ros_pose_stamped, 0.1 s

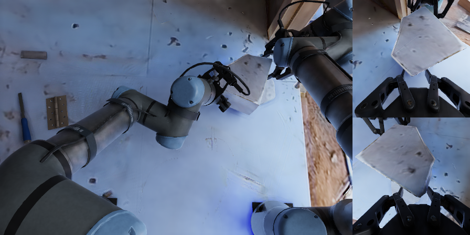R 523 -274 99, -12 51 -85, 97 23 0, 70. L 421 -111 109, 33 -39 -86, -76 -65 0, 60. Camera 74 16 973, 29 2 -96, 3 -100 -1
right_pose: {position: {x: 0.5229, y: -0.2740, z: 0.0993}, orientation: {x: -0.596, y: -0.756, z: -0.167, w: 0.213}}
right_gripper: {position: 0.0702}
left_pose: {position: {x: 0.4206, y: -0.1110, z: 0.1086}, orientation: {x: 0.876, y: -0.404, z: 0.240, w: 0.110}}
left_gripper: {position: 0.0600}

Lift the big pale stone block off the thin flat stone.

right_pose: {position: {x: 0.5247, y: -0.2564, z: 0.1045}, orientation: {x: -0.593, y: -0.755, z: -0.172, w: 0.219}}
right_gripper: {position: 0.0698}
left_pose: {position: {x: 0.4276, y: -0.1050, z: 0.1186}, orientation: {x: 0.871, y: -0.406, z: 0.251, w: 0.116}}
